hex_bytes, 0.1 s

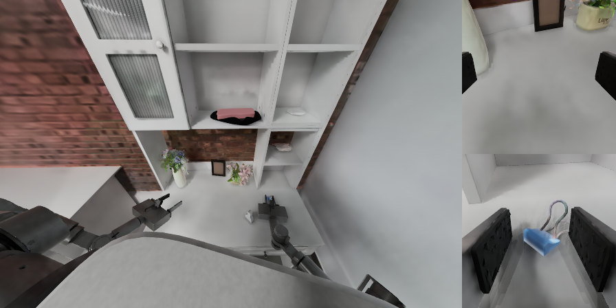R 269 788 540, 15 24 96, 99 -1 -15, 42. L -332 661 439, 46 35 82, 87 0 -49, 94. Base. Head 14 37. Camera 803, 0 60 80, 100 0 0

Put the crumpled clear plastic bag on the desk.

8037FB7FF8008008008D780080080080080080000A800800800800800
